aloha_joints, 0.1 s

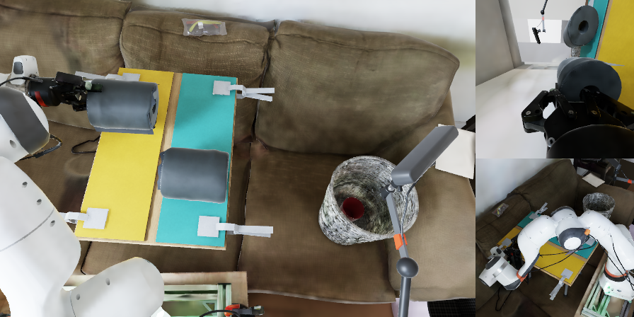R joints 34 45 5 -89 -63 62 52, 533 107 676, -2 -100 -1, -1 1 -100, 46. Camera 3 -204 1413, 43 -6 -90, -1 -100 6
[0.589, 0.783, 0.091, -1.562, -1.106, 1.075, 0.915, 0.53]

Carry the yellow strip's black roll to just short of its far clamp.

[0.584, 0.933, 0.059, -1.360, -1.153, 1.081, 0.845, 0.08]
